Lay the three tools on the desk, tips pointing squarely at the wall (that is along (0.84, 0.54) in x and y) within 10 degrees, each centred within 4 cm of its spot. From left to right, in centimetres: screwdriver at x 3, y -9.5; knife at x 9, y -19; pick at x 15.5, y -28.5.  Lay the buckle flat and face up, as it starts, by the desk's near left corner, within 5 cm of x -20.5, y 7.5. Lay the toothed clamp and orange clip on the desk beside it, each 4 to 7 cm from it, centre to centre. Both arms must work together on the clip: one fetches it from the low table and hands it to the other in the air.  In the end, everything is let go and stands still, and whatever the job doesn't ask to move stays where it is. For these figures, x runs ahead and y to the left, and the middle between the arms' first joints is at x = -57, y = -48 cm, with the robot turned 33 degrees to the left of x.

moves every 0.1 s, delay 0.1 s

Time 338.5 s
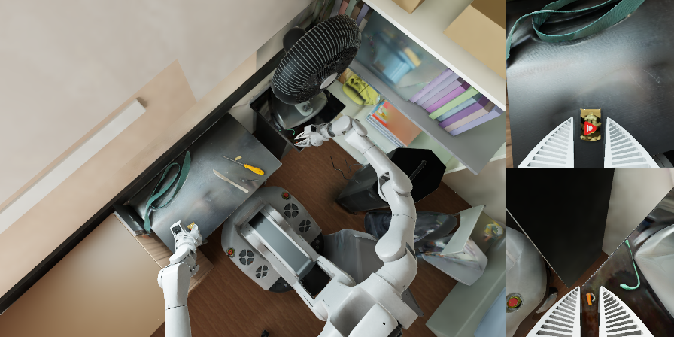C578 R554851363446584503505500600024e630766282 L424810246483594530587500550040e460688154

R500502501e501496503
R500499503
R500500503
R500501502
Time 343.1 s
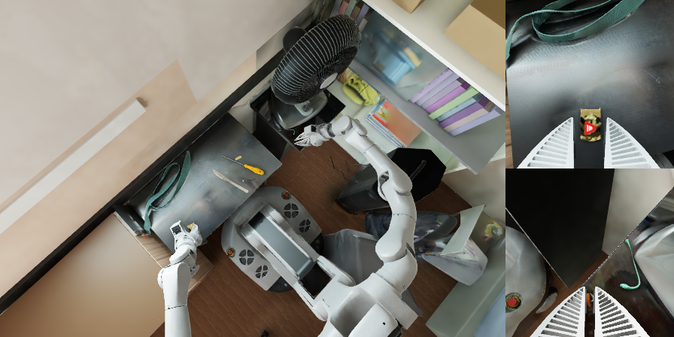C578 R554852363445584503504500600010e630765282 L424810246483594530587500550040e460688154

R501501500500500499508
hold
hold
hold
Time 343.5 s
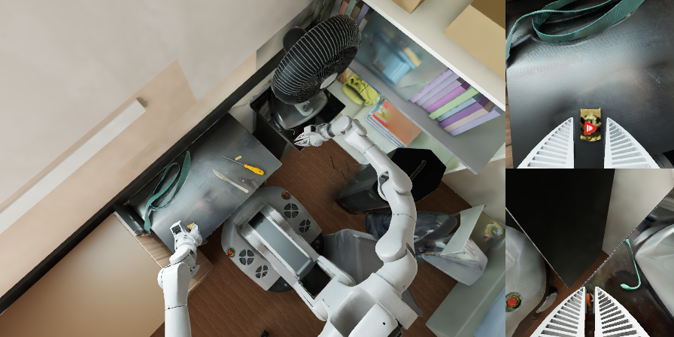C578 R554852363446584503504500600010e630765282 L424810246483594530587500550040e460688154

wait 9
R500495499498501500500
R499489498496502501500
R497484498495502501500
R494482498495502502500
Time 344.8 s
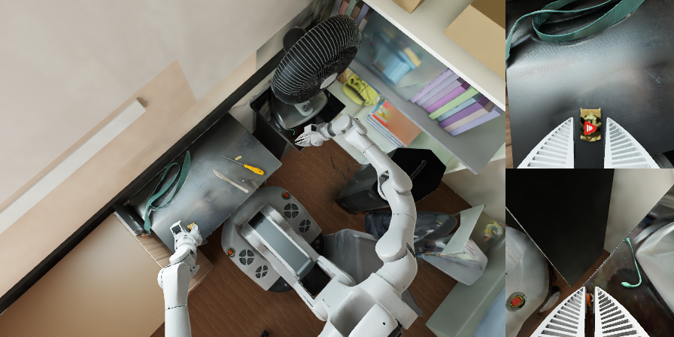C578 R555850362446584500506504600010e629764283 L424810246483594530587500550040e460688154

R493482498496501502500
R494482497495501502500
R494482497495502502500
R494481498495502502500e498489507
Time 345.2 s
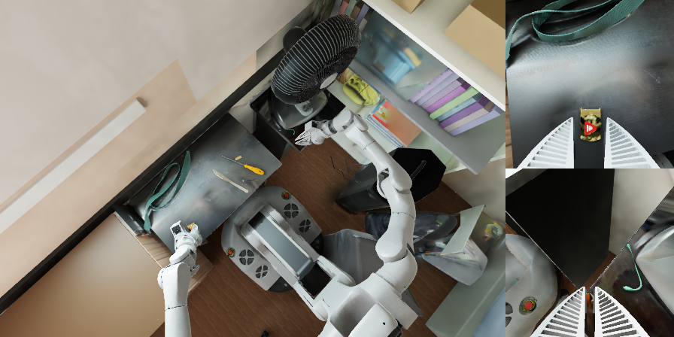C578 R554844361445584496508510599010e628762285 L424810246483594530587500550040e460688154

R494486498497501502500e500490506
R495482503498501502500
R495483499496501501500
R494482498495502502500
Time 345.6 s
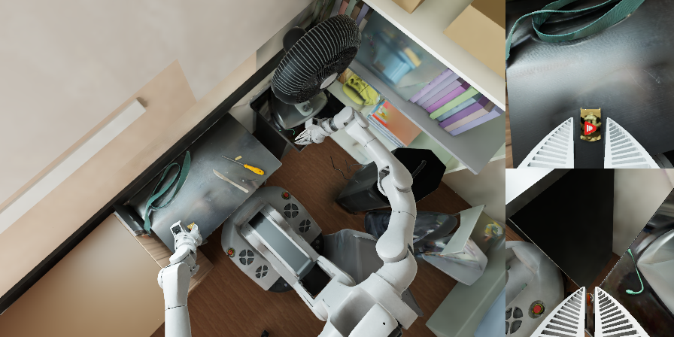C578 R553840360444583492510516598010e627759287 L424810246483594530587500550040e460688154

R493482498496502502500
R493482497495501502500
R493480497495501502500e496487508
R493481499496502502500e498487507
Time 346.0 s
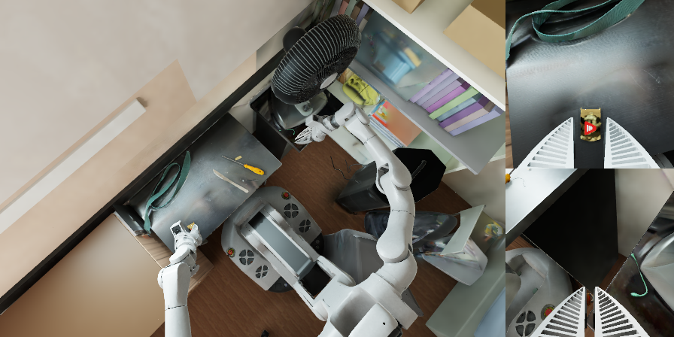C578 R552835357444581486511524596010e625756289 L424810246483594530587500550040e460688154

R494476504497502502500
R495484500497501502500
R494486499497501502500
R495485497496501501500
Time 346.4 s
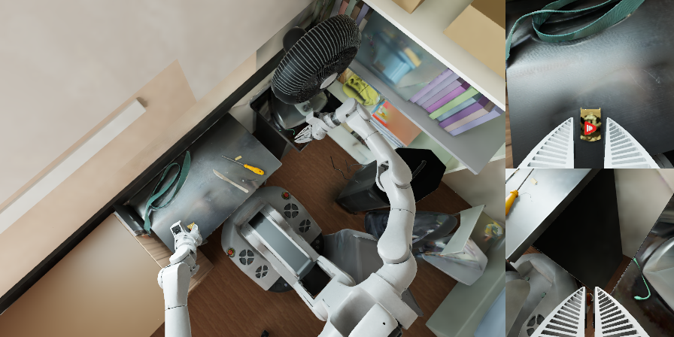C578 R551829358442580485513528595010e623753291 L424810246483594530587500550040e460688154

R494483497495501501500
R493482497495501502500e496487506
R493481498496502502500e498485506
R493474505498502503500
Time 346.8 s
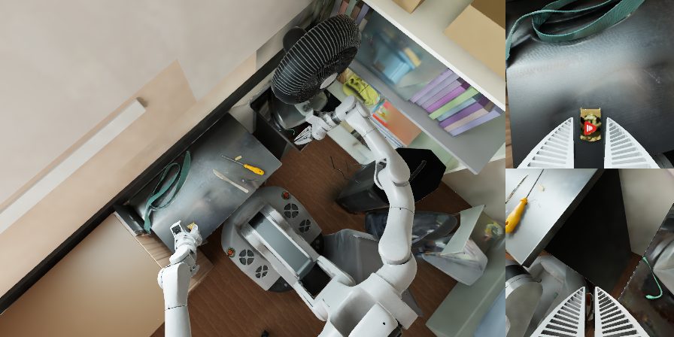C578 R550824356442579480515534593010e621749293 L424810246483594530587500550040e460688154

R493478500496502502500
R493477500496502502500
R492478503498501503500
R494485504
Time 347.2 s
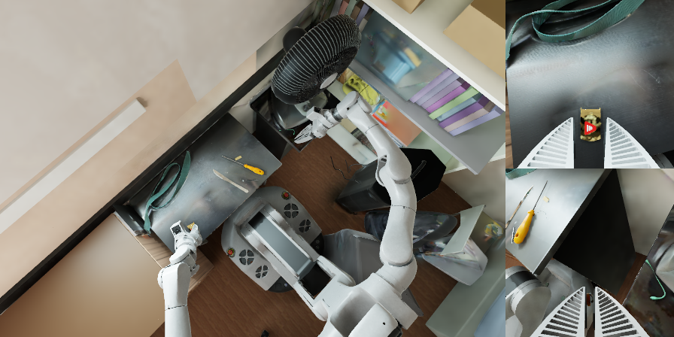C578 R549820355441577477517540590010e621745295 L424810246483594530587500550040e460688154

R494489504
R495494500
R495495499
R496496499
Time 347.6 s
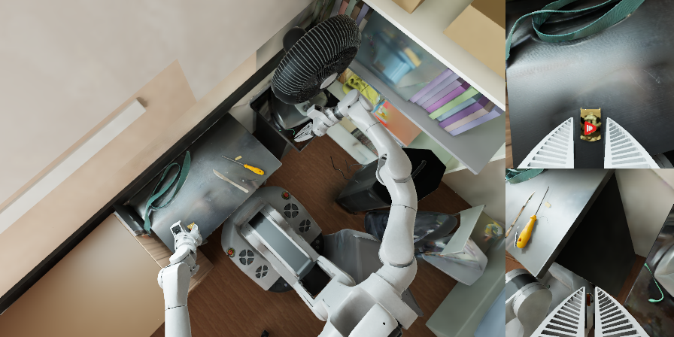C578 R549818356440577477517540590010e620743295 L424810246483594530587500550040e460688154

R496496500
R497497500
R498498499
R499499499
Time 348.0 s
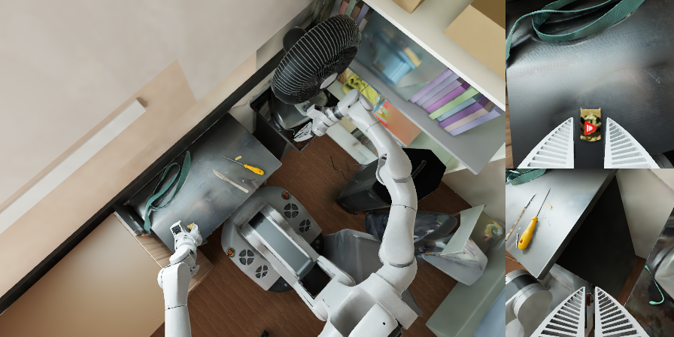C578 R548817356439576477516540590010e620743295 L424810246483594530587500550040e460688154

hold
hold
R495498497499501500500
R491496493498501500500
R489495492498501500500
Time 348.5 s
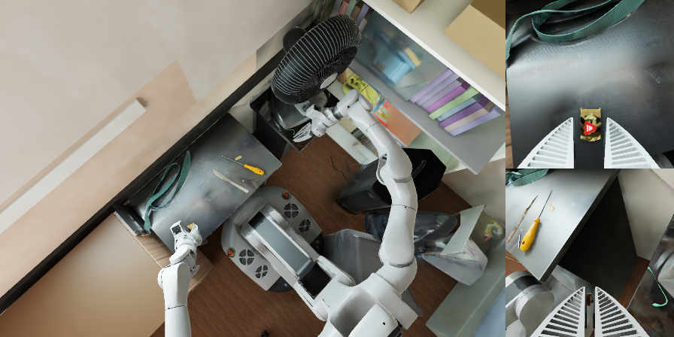C578 R546816354439576476516541590010e621743295 L424810246483594530587500550040e460688154

R489495493498501500500
R489495493498502500500
R488494493498502500500
R490496492498501500500
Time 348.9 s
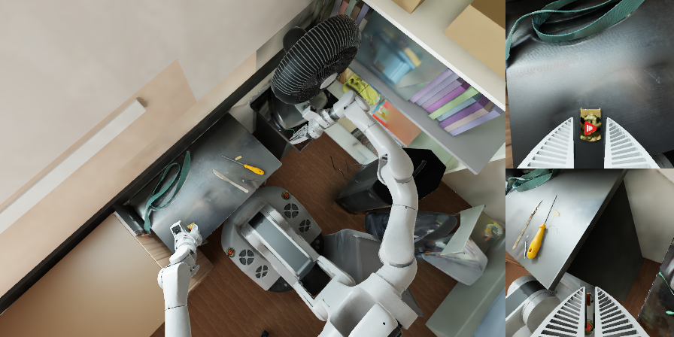C578 R541814351439575475518544588010e621742295 L424810246483594530587500550040e460688154

R489496492498501500500
R493497495e501492502
R493497495498501499500e501491502
R490491499
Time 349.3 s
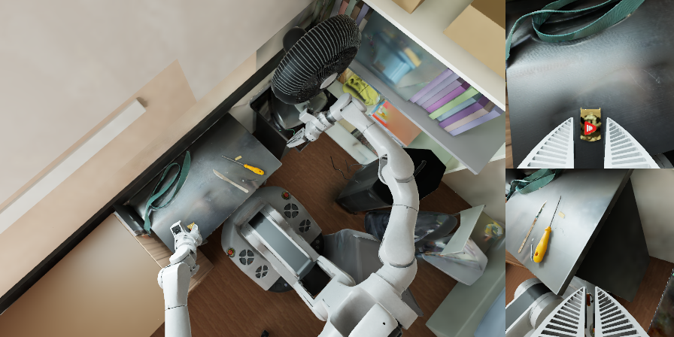C578 R538814347439574473519546587010e622741296 L424810246483594530587500550040e460688154

R487491495499502500500
R489496492498502500500
R489495493498501500500
R489496492497501500500
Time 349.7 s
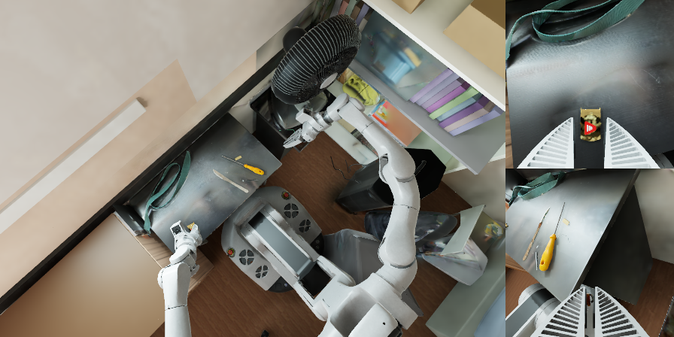C578 R534811345438574473520548585010e621739296 L424810246483594530587500550040e460688154

R487495491
R488495492498501500500
R493497495
R492496495499501499500
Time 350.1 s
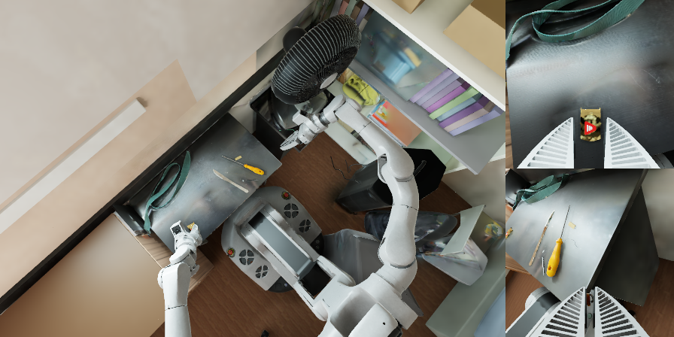C578 R529810342437572471521551583010e620739296 L424810246483594530587500550040e460688154

R489495493498501500500
R487494491498501500500
R488495492498502500500
R489495491
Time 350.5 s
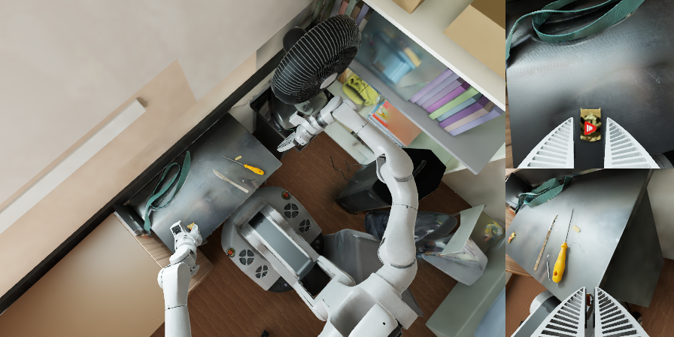C578 R525807339436571471522553582010e619739297 L424810246483594530587500550040e460688154

R490497491498501499500
R490498491497501499500
R488496491
R492496495e498494502
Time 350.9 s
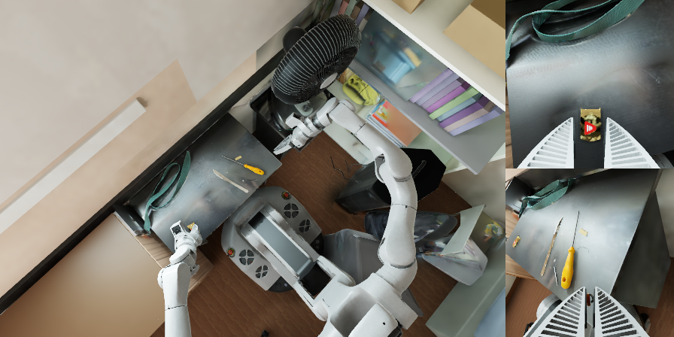C578 R520806336436571469523555580010e618738297 L424810246483594530587500550040e460688154

R493496494498501500500
R490494497
R489495494498501500500
R488495491498501500500
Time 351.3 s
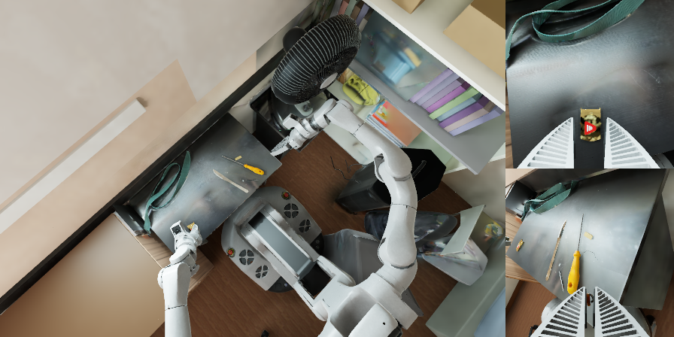C578 R517804333436570468524558578010e616737297 L424810246483594530587500550040e460688154

R488495492498501499500
R490496490498501499500
R489495491498501500500
R490497491497501499500
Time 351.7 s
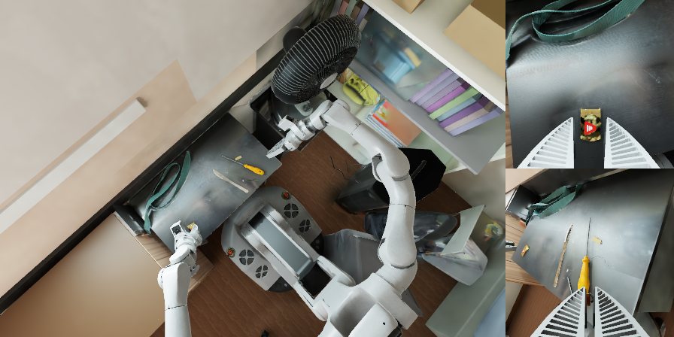C578 R512802330435569467525560576010e614737298 L424810246483594530587500550040e460688154

R494500493
R492498494
R490496493499501500500e499495501
R489496490498501500500e498494501
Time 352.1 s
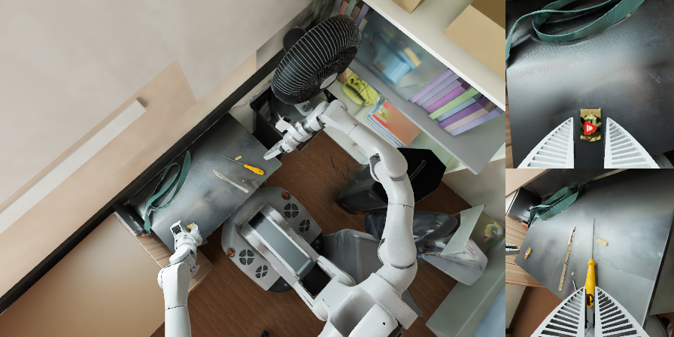C578 R508801326435568466526562574010e612737298 L424810246483594530587500550040e460688154

R489494495499501500500
R488494493498501500500
R490496491
R490496492498501500500
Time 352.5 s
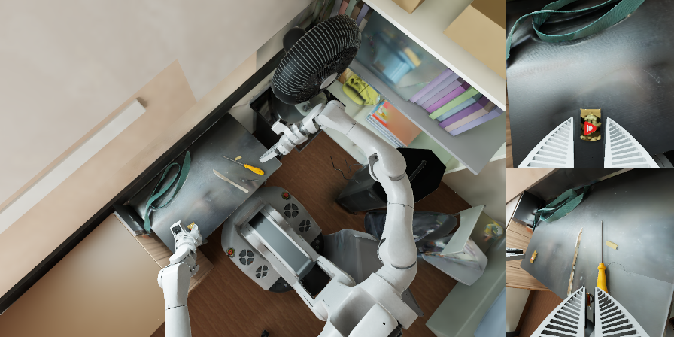C578 R503798324434567465527564572010e610736298 L424810246483594530587500550040e460688154

R490497491497501499500
R494500493
R493498493e499494501
R491496492498501500500e499493501
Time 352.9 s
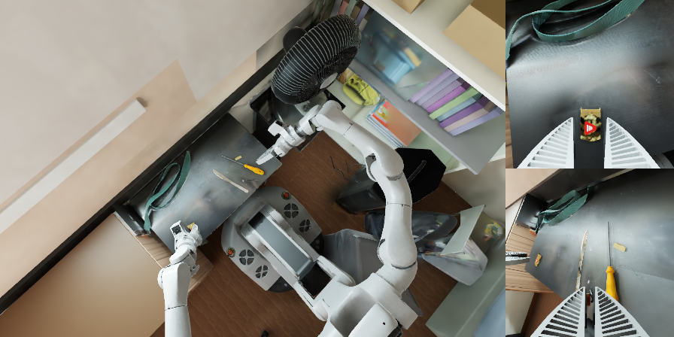C578 R500798320435566463529566569010e608736298 L424810246483594530587500550040e460688154

R488492495
R488494494499501500500
R489496492
R489496491498501500500
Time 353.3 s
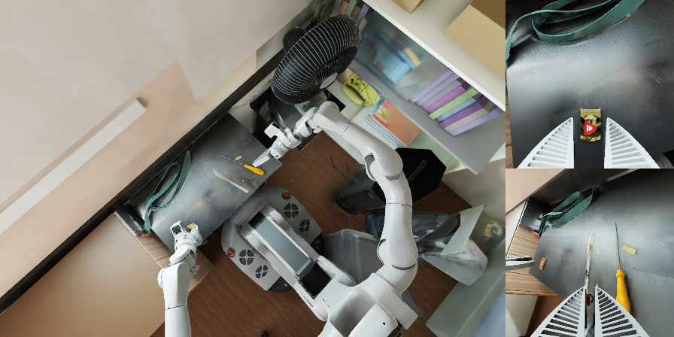C578 R495795318433565464529568568010e607735298 L424810246483594530587500550040e460688154

R489497491497501500500
R490498491e495494501
R494499493e499492501
R492494498500501500500
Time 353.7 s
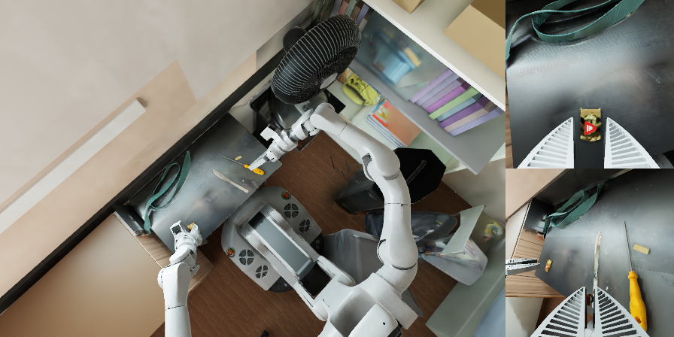C578 R492794314433564462530570565010e605734298 L424810246483594530587500550040e460688154

R490494495
R490497492498501499500
R489496491
R489495491498501500500
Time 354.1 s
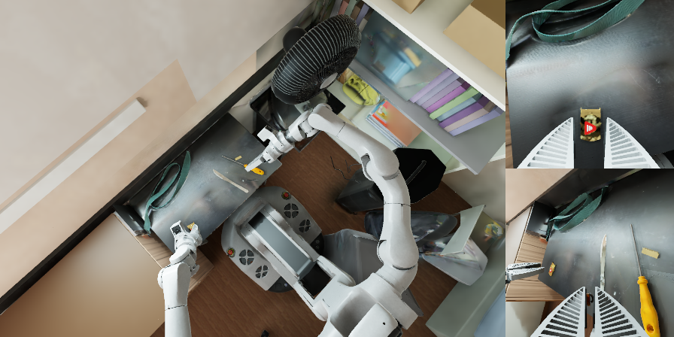C578 R487792312432563462531571563010e604733299 L424810246483594530587500550040e460688154

R489495491498501500500e496493501
R489497491498500500500e496493501
R487492494499500500500
R491494495
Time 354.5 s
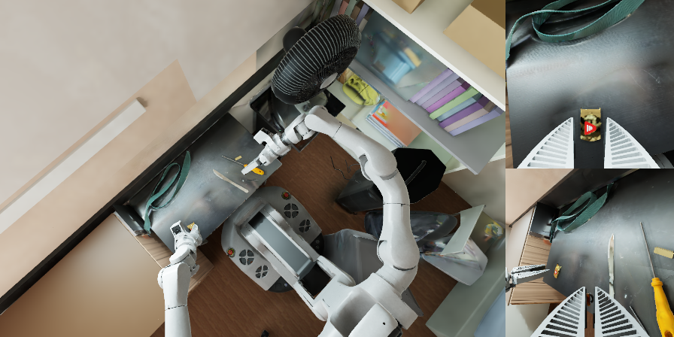C578 R482790308432561460531574560010e602732299 L424810246483594530587500550040e460688154

R495499495499501499500
R494499494
R493500493499500500500
R493499493
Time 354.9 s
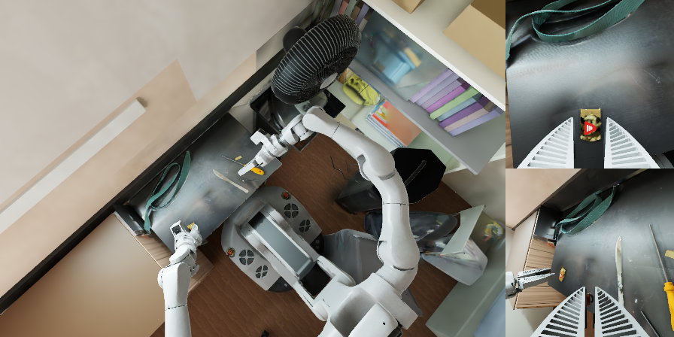C578 R479788306431561460532575558010e601731299 L424810246483594530587500550040e460688154

R494500494499501499500e498494501
R495501495e499493501
R494496498500500500500
R494496497
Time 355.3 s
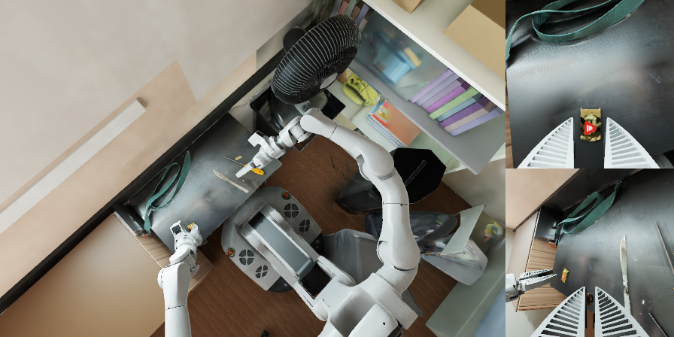C578 R477788305431560460533575557010e600730299 L424810246483594530587500550040e460688154

R496499496
R497500496499500500500
R498501497
R497501497
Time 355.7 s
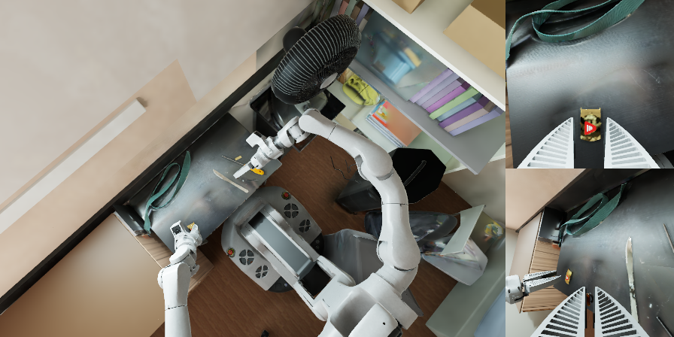C578 R475786303431559459532576556010e599729299 L424810246483594530587500550040e460688154

R498502497e500494501
R498502496499500499500e500494501
R495495498
R495496498
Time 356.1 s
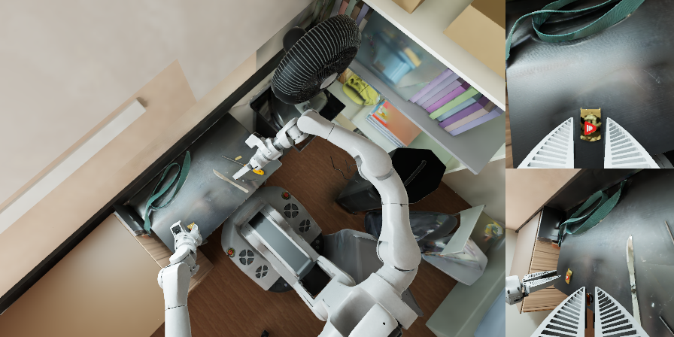C578 R474787302431559459533577555010e599728299 L424810246483594530587500550040e460688154

R497499497
R497500497500501500500
R497500497
R499501498499500499500
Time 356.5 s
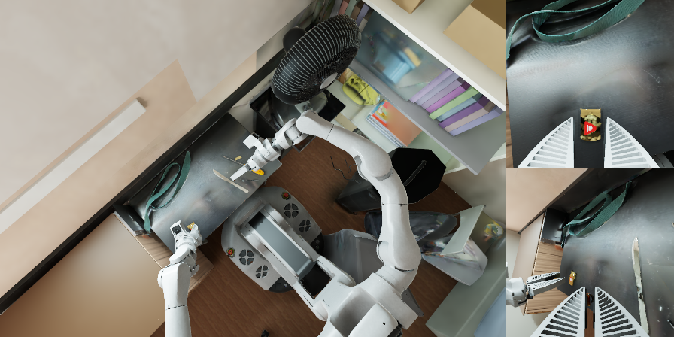C578 R472785301430559459533577554010e598728299 L424810246483594530587500550040e460688154

R500502499
R500502498
R501502498
R502503498e503497501
